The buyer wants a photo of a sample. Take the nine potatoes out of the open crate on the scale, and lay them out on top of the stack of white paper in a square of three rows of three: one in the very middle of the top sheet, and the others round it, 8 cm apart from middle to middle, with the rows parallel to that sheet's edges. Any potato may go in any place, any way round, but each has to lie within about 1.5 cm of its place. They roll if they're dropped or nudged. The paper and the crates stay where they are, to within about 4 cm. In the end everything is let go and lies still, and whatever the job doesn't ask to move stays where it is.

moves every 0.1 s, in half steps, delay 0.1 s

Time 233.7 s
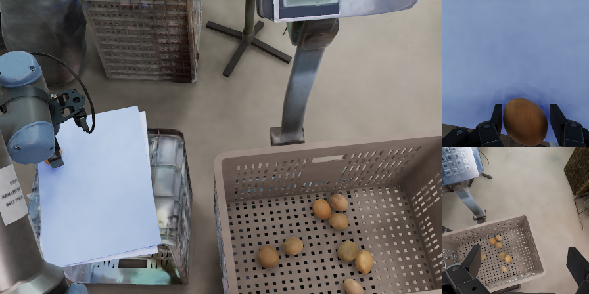C563 R601580314509585551599500483087 L407752370491599494544498410058

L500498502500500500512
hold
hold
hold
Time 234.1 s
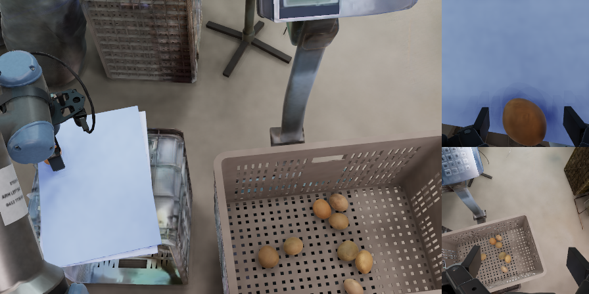C563 R601580314509585551599500483087 L407751370492599494544498410076

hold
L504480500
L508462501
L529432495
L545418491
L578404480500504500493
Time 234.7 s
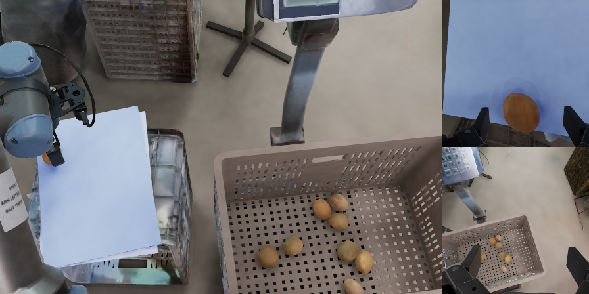C563 R601580314509585551599500483087 L412741369491599494544498410076

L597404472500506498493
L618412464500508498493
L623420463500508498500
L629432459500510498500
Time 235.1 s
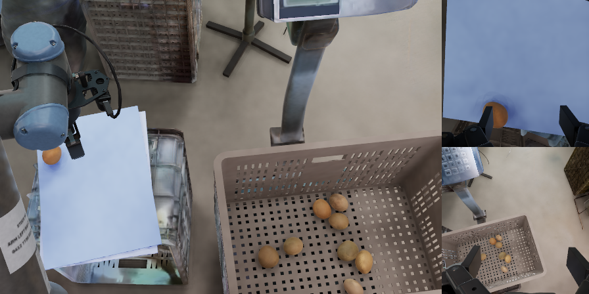C563 R601580314509585551599500483087 L428726365492600494541498409069

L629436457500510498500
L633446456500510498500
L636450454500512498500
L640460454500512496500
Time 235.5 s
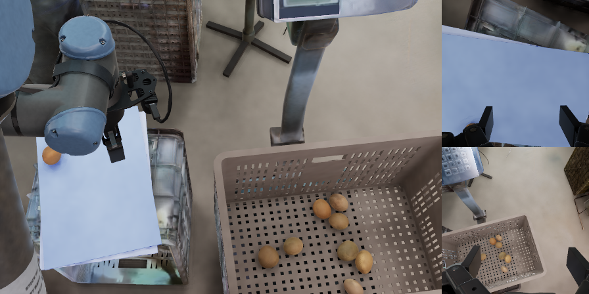C563 R601580314509585551599500483087 L452715357493600495535498406069

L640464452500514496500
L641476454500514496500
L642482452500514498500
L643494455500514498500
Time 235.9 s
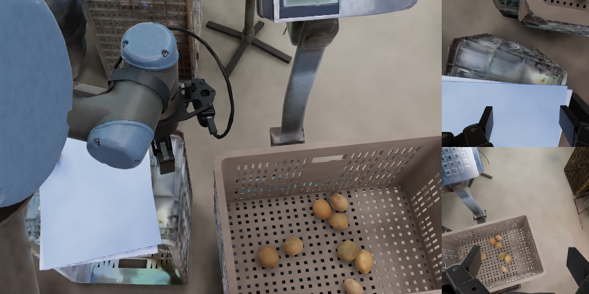C563 R601580314509585551599500483087 L478709349495600496526498404069

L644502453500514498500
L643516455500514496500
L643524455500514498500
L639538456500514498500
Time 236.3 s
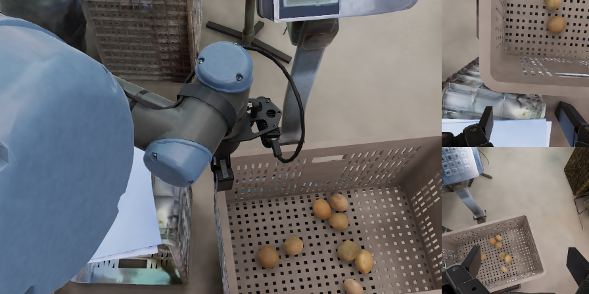C563 R601580314509585551599500483087 L508710340496600498517498401069

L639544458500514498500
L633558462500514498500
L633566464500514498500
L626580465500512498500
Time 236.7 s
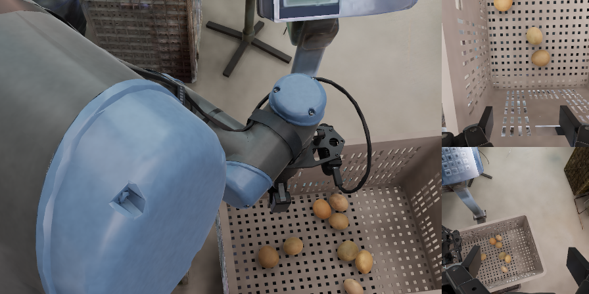C563 R601580314509585551599500483087 L530717333497600498509499400069

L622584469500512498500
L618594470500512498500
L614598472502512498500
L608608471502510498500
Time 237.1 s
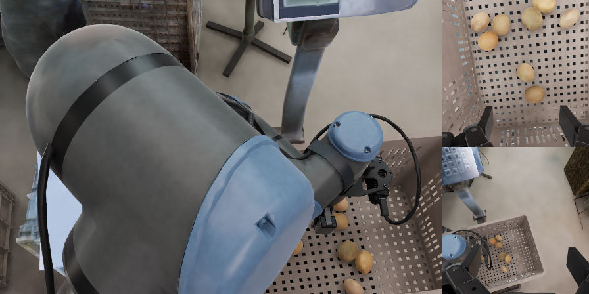C563 R601580314509585551599500483087 L553732328499600499501499400069

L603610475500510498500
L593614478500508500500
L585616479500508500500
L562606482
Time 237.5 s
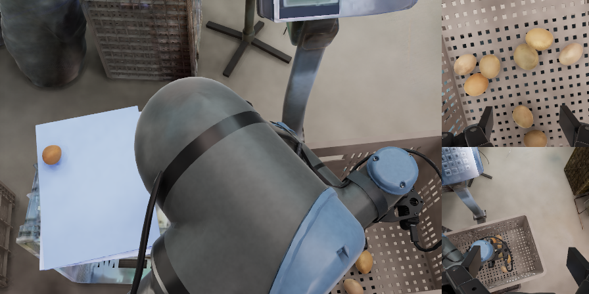C563 R601580314509585551599500483087 L572751324500600500495500400069

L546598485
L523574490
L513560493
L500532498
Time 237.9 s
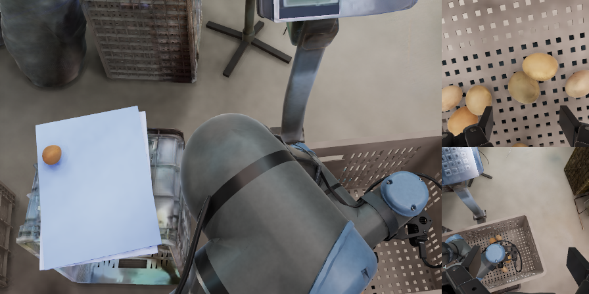C563 R601580314509585551599500483087 L580768322500600500493500400069

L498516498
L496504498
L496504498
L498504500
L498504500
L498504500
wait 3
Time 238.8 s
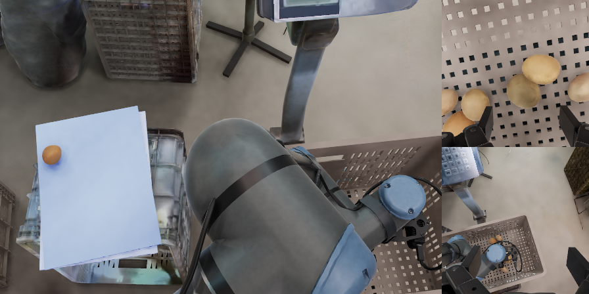C563 R601580314509585551599500483087 L580770321500600500493500400069

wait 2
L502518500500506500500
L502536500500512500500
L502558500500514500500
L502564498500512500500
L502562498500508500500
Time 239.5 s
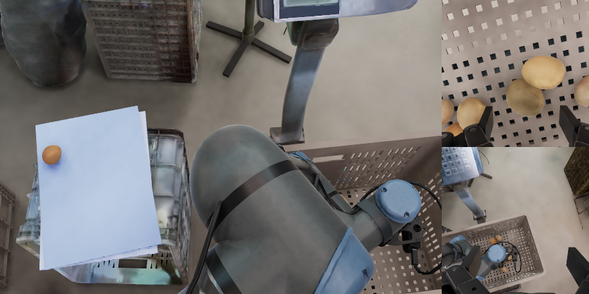C563 R601580314509585551599500483087 L581777322500600500487500401069

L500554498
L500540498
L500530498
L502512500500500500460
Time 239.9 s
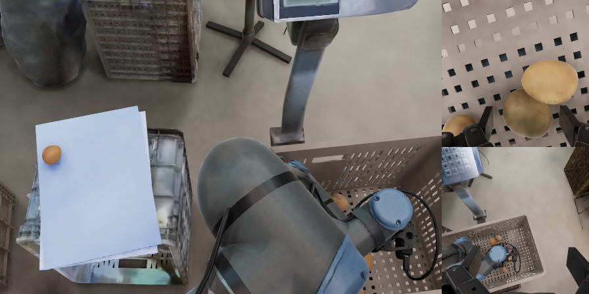C563 R601580314509585551599500483087 L581787322500600500484500401069

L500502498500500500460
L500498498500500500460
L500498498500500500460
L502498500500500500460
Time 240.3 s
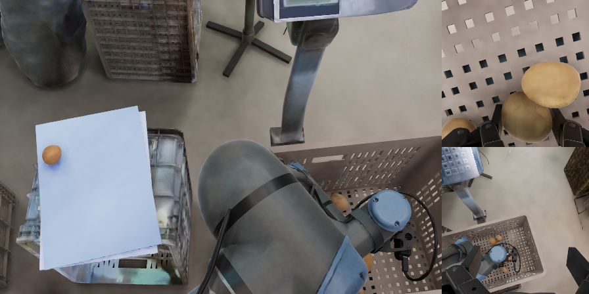C563 R601580314509585551599500483087 L581788321500600500484500401050

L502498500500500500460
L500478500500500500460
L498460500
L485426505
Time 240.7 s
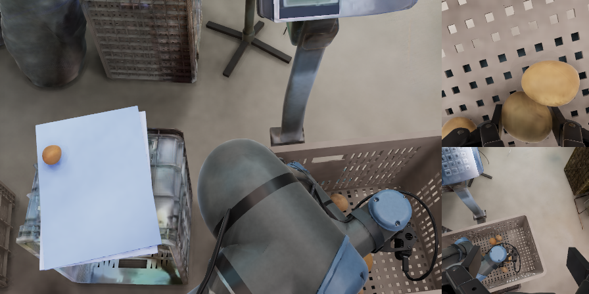C563 R601580314509585551599500483087 L580786321500600500484500401050

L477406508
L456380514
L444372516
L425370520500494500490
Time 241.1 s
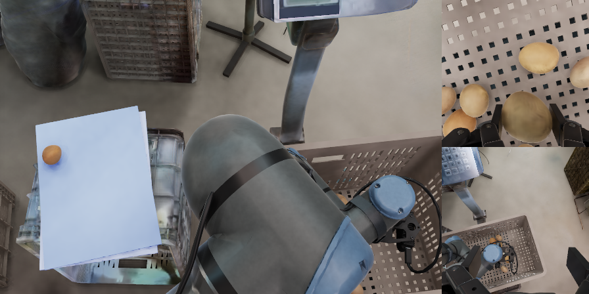C563 R601580314509585551599500483087 L575769322499600500484500401050

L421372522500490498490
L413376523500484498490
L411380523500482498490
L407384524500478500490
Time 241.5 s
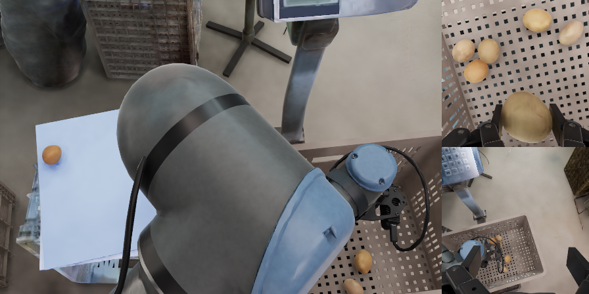C563 R601580314509585551599500483087 L560746326500600500491500400050

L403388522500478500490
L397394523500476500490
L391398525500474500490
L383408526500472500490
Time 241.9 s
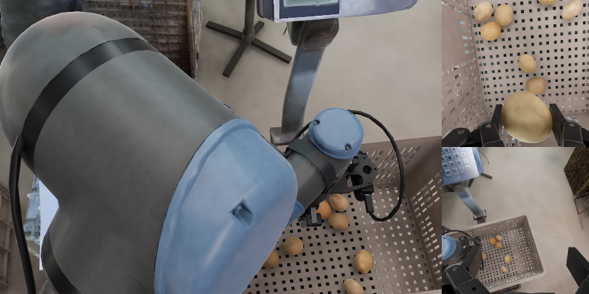C563 R601580314509585551599500483087 L539724330500600500508500400050

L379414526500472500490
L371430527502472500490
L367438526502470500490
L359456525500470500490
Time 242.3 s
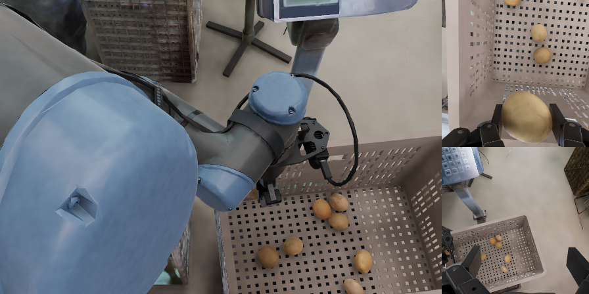C563 R601580314509585551599500483087 L519711334500600500523500403050

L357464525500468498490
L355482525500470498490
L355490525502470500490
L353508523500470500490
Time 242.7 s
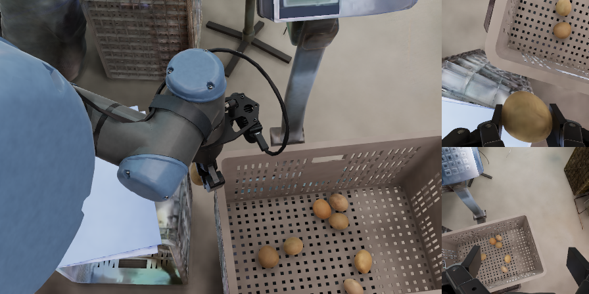C563 R601580314509585551599500483087 L489706339500600500544500410050

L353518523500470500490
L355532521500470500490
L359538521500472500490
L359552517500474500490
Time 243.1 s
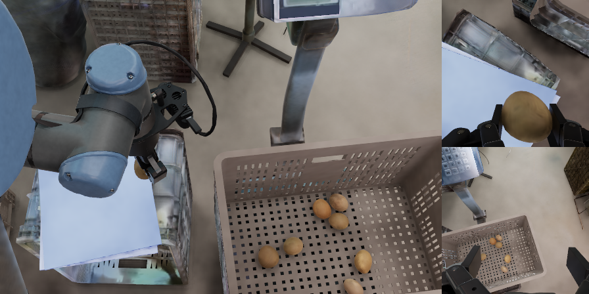C563 R601580314509585551599500483087 L466709343500600500558500419050

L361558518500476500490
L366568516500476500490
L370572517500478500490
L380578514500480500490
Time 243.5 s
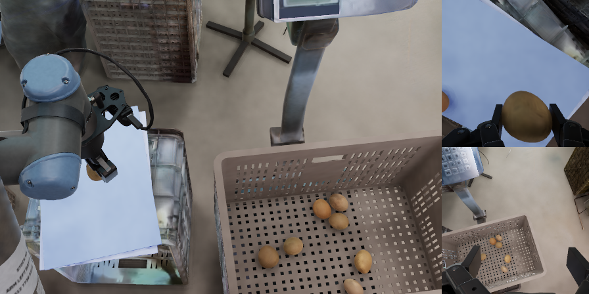C563 R601580314509585551599500483087 L437722347500600500572501430050

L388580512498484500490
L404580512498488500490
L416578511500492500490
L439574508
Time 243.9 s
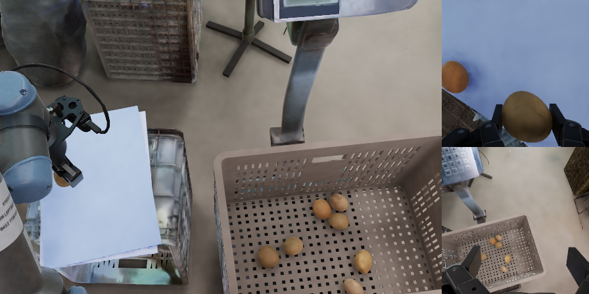C563 R601580314509585551599500483087 L421734349500600500577500436050

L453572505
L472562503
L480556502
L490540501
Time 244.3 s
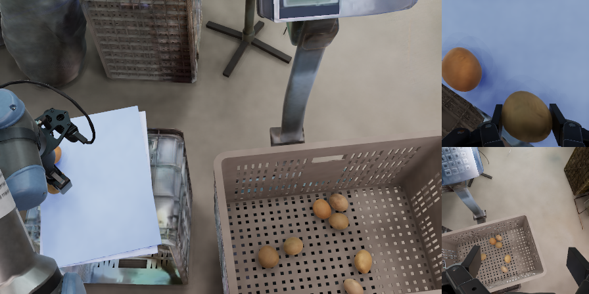C563 R601580314509585551599500483087 L413747350500600500578500437050

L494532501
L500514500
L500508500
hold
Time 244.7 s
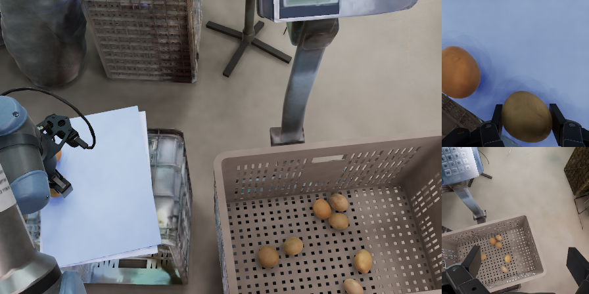C563 R601580314509585551599500483087 L412751350500600500578500437050

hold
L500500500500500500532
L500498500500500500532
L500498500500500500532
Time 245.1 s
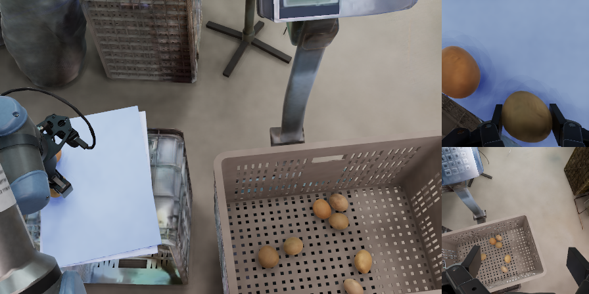C563 R601580314509585551599500483087 L412752350500600500578500437053

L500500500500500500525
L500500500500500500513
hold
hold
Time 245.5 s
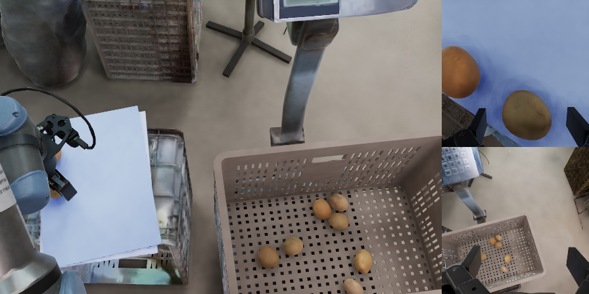C563 R601580314509585551599500483087 L412751350500600500578500437082

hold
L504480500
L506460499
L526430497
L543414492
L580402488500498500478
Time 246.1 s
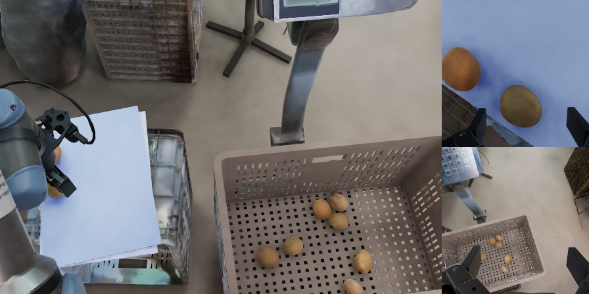C563 R601580314509585551599500483087 L414743350500600500578500437082

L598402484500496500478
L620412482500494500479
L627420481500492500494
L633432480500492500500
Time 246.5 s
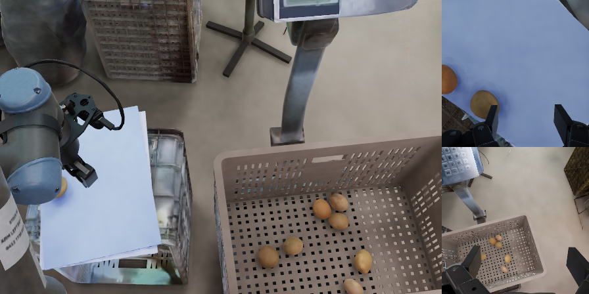C563 R601580314509585551599500483087 L436725346500600500580500440060

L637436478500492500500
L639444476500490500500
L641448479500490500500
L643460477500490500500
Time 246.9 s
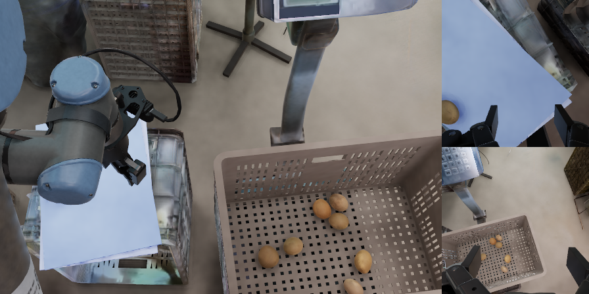C563 R601580314509585551599500483087 L458715342500600499583500444060

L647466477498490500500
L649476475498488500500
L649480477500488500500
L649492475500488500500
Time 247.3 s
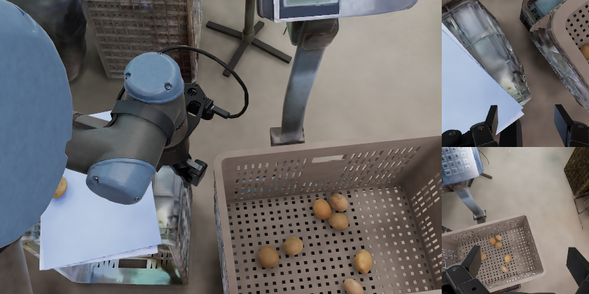C563 R601580314509585551599500483087 L485709338500600498587499450060

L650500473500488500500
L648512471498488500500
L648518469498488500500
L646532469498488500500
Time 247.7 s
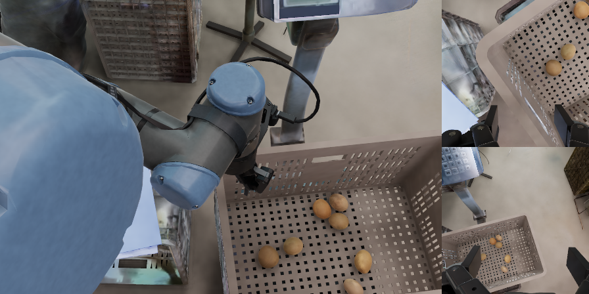C563 R601580314509585551599500483087 L512709333500600498590499457060

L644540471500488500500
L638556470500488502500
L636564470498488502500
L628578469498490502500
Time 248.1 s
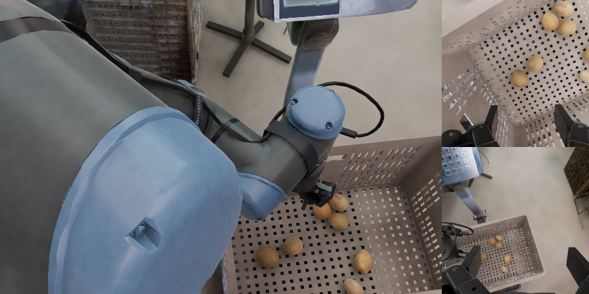C563 R601580314509585551599500483087 L542718327500600498594499465060

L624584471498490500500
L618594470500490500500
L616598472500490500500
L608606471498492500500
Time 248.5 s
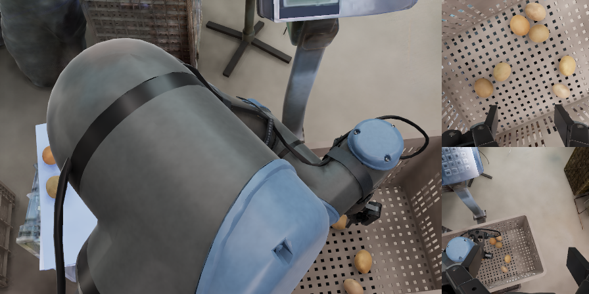C563 R601580314509585551599500483087 L561732323500600497595499470060

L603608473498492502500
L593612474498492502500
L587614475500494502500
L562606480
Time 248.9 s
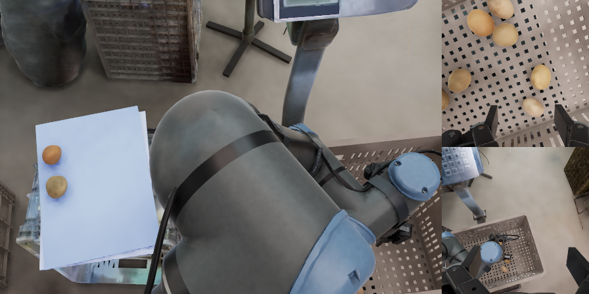C563 R601580314509585551599500483087 L580752318500600496597499475060

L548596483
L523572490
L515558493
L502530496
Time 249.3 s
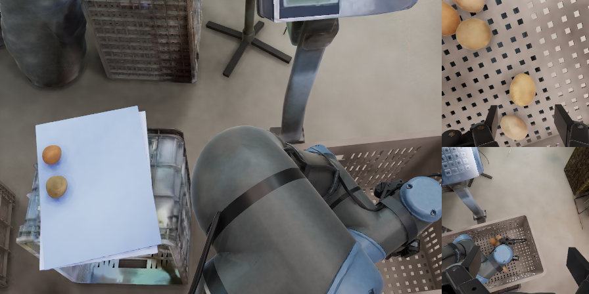C563 R601580314509585551599500483087 L588767316500600496597499476060

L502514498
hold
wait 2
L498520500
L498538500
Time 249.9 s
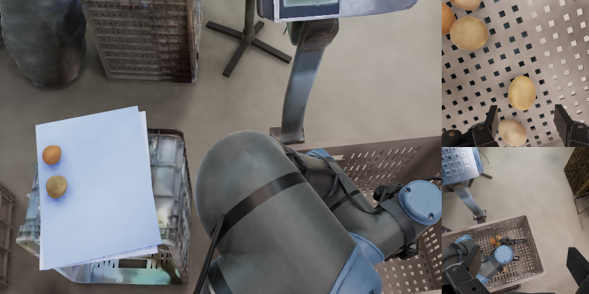C563 R601580314509585551599500483087 L589770316500600496597499476060

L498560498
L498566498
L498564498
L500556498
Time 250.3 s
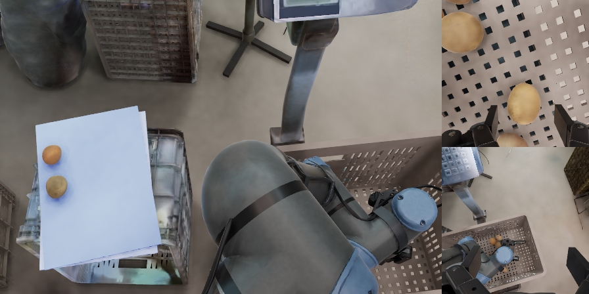C563 R601580314509585551599500483087 L588780315500600496597499476060

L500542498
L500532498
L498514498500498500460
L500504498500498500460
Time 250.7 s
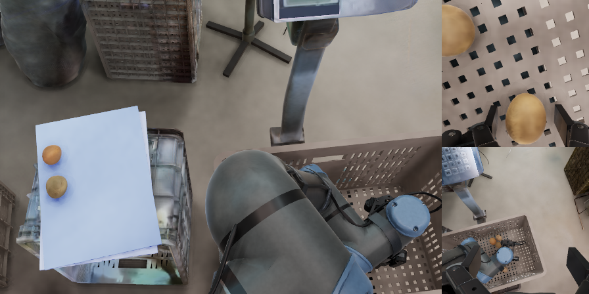C563 R601580314509585551599500483087 L589787315500600496597499476060

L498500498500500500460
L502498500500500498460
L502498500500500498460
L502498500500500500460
